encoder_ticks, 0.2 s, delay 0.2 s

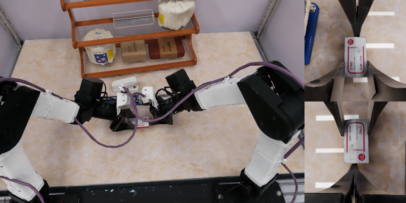R joints 32 102 47 0 -43 -42, 259 -25 36, -2 81 -59, 100 -1 -5, 0. L joints -27 102 39 18 55 38, 262 34 43, -1 -91 -41, -100 0 2, 38. Camera -128 -8 745, 56 -3 -83, -6 -100 0
2417,3206,2587,2046,1557,1572,0,1740,3213,2497,2254,2669,2485,38

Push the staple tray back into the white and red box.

2419,3205,2590,2061,1555,1572,0,1741,3213,2499,2251,2671,2488,36
